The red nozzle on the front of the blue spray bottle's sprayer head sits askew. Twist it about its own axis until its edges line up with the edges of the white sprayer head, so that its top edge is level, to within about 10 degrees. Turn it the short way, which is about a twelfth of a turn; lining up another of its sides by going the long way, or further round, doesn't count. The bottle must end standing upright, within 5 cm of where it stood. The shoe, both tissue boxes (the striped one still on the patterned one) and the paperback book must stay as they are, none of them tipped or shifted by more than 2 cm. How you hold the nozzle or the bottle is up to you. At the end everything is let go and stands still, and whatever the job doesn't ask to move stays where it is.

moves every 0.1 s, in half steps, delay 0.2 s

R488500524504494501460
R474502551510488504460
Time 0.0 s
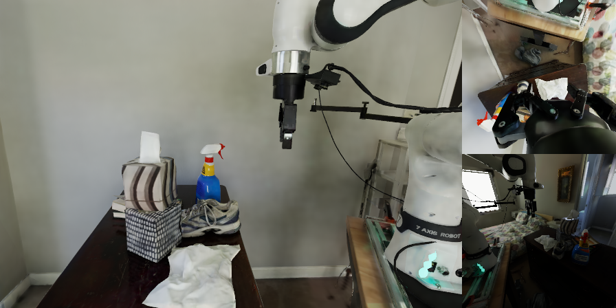C515 R532533394505600499487499401088e644438376

R451502596517478505463
R431504631523472508473
R420506651525468506483
R414508659525466506492
R412510660528464504500
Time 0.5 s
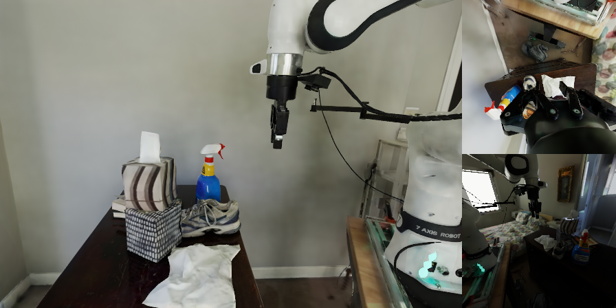C515 R527533406502600508497508400051e640437377

R410512660527464506500
R411514658527464506500
R411514658527464506500
R411518658529464507500
R410520660529462507500
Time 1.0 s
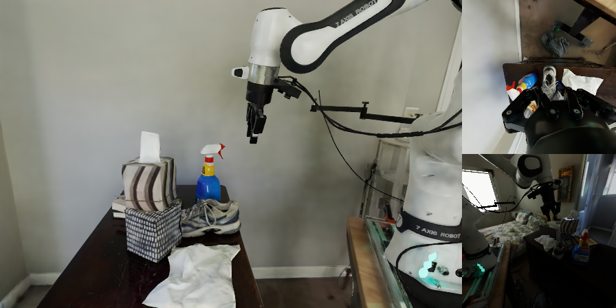C515 R512536435493597524517525405047e625435382

R416522647528466504500
R424522634526468504500
R437518608520474503500
R446514587516480502500
R460506561512486502500
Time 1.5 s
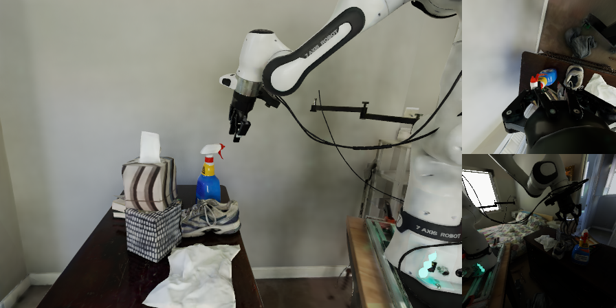C515 R499540460483591537534541415047e610437390

R471500542510490504500
R482496527506492503500
R489494519506494503500
R494492513
R494492511
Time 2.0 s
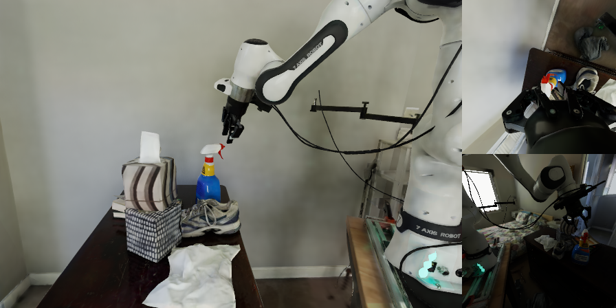C515 R494542469480589541540545420047e603438394

R496492512
R496494512
R496494510
R499496508
R497498504
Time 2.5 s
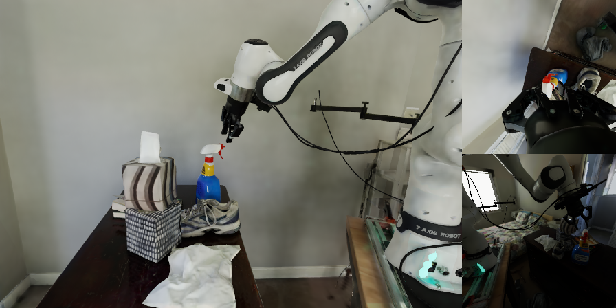C515 R493542470479588541540547421047e603439394

hold
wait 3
R497516506
R494532513
R491546521502500500500
R488556524
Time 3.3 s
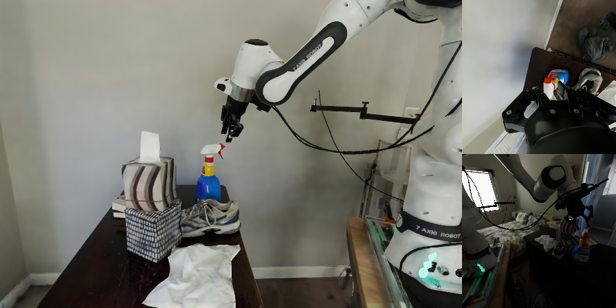C515 R493542471478588542541547422047e602439394

R488554524
R486546522502504502500
R487532516
R490522513
R493512507
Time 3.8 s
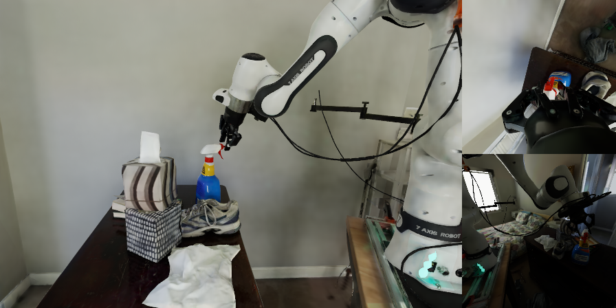C515 R491551474478588543543548423047e596441398

R495506505
R497502504
hold
hold
hold
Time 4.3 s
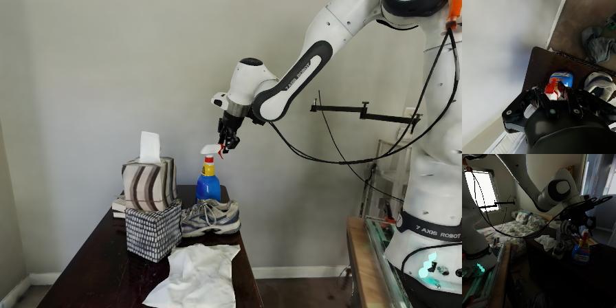C515 R490554476478588543542548423047e594442399

R500500500500502502460
R500500500500502502460
R500500500500500502460
R502502498500500500466
R502502498496500497475
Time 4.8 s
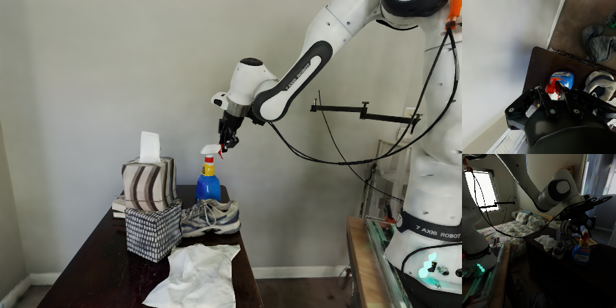C515 R490553476477587543541549423029e594442399

R502502498494500497482
R503504496487500492482
R503504496479500489482
R501504494470498483490
R501504494465498478490
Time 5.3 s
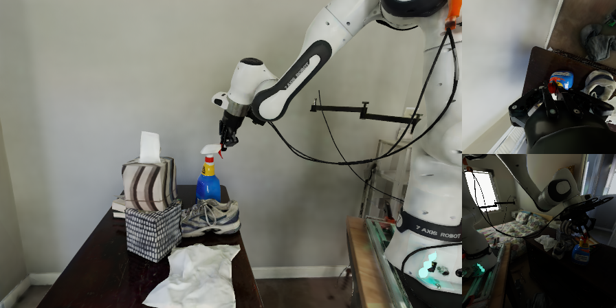C515 R490554476478588541540547421018e594443399

R499504492461496476490
R497504491457496475490
R495504491457496475490
R495502491457494477490
R493502491461494480490
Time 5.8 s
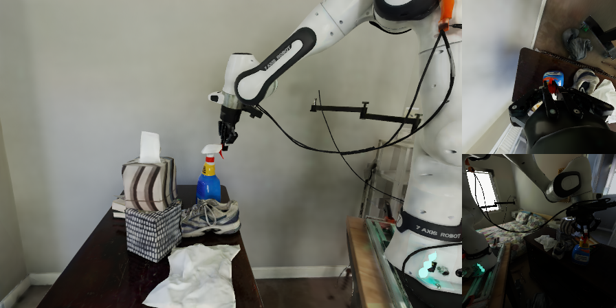C515 R492554476489597522543525413018e591445402

R491502491462494482490
R492502489470494485490
R490502488475494490490
R490502488483496493490
R492502487486496496490
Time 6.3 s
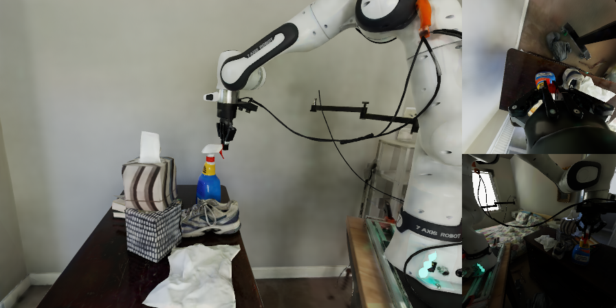C515 R492554476500600504545503411018e585449407

R492500485488496498530
R495500483490494498530
R495498481490494500529
R495492481490494500520
R495472481490494500511
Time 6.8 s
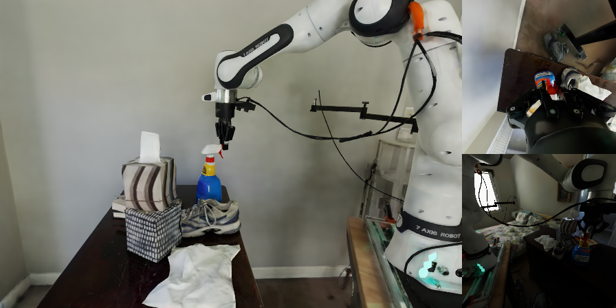C515 R491554477502600501544500410032e583451409

R495452481490496500500
R491432478490496500500
R488416474492494501500
R487416470492494501500
R487420466492494501500
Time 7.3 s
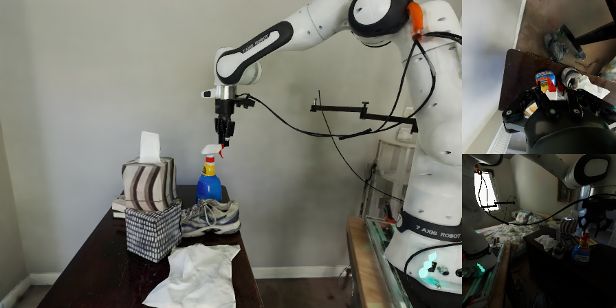C515 R491550478502600501544500410047e583451409

R491442466492496501500
R495460467490496498500
R499476467490496498500
R501484468490496498500
R499488469492496499500
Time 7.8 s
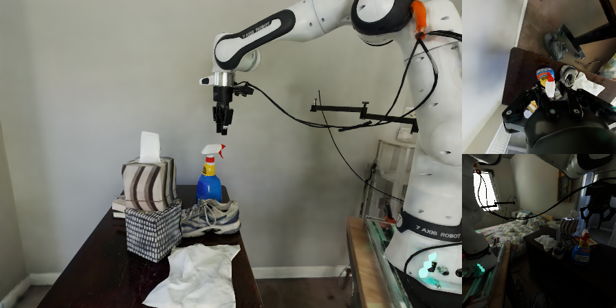C515 R488539478501600501545500411047e584450409

R499490469492496499500
R499490469492496499500
R498490473492496501500
R500492484
R503494492
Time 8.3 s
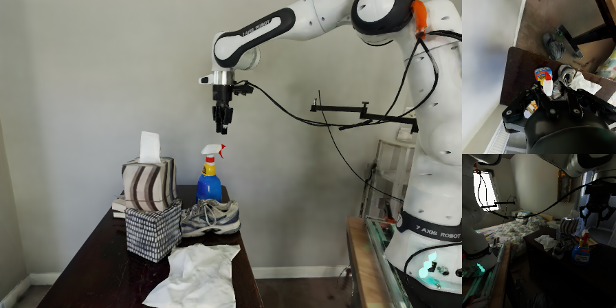C515 R488539476502600498545498411047e584450408

R505496497
R504498501
R504500501
R504502501
R504502501
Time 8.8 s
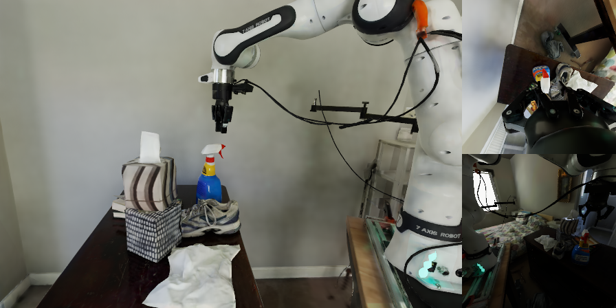C515 R488537474502600496547496412047e584450408

R504502501
R504502501
R504502501
hold
hold
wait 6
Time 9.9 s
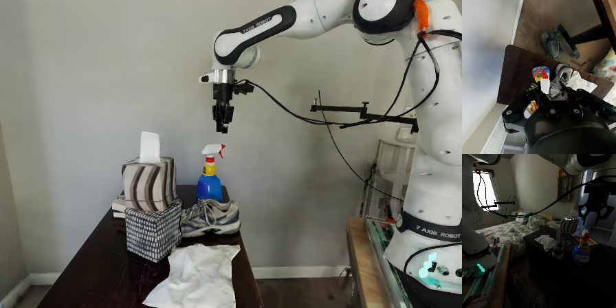C515 R489538474502600496547496412047e584450408

hold
hold
hold
hold
hold
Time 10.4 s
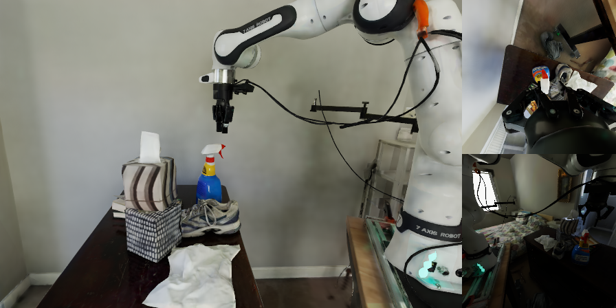C515 R489538474502600496547496412047e584450408

hold
hold
hold
hold
hold
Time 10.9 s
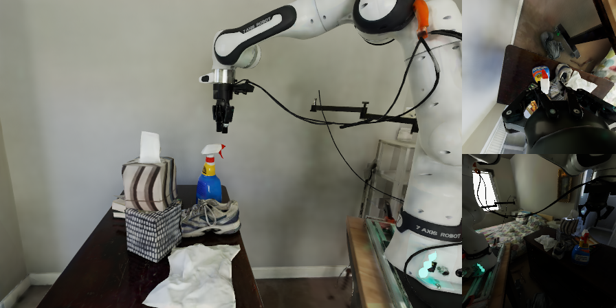C515 R489538474502600496547496412047e584450408

done
